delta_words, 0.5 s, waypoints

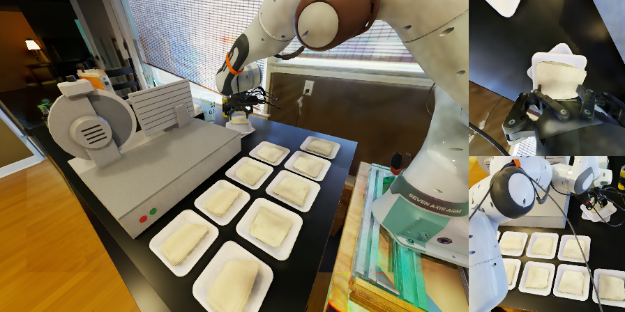R 9 391 858, -1 98 22, -100 1 -8, 83. Camera 473, -2 59 80, 100 4 0

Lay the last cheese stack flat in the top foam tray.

R left 4 down 42 away 13 tipaway 1 ccw 1 close 1
